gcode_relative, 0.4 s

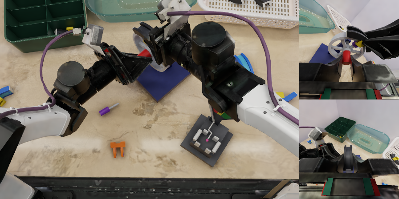R 369 3 237, 71 66 -24, 68 -74 0, 30. L 351 24 158, 68 -73 -1, -52 -49 70, 24. Camera -2 -2 848, 33 1 -94, 1 -100 -1

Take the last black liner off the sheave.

T1 G91 G1 X0.8 Y-1.1 Z1.1 A0.0 B0.0 C0.0 S15.9
T2 G91 G1 X0.9 Y1.3 Z-0.5 A0.4 B-0.3 C0.2 S9.3
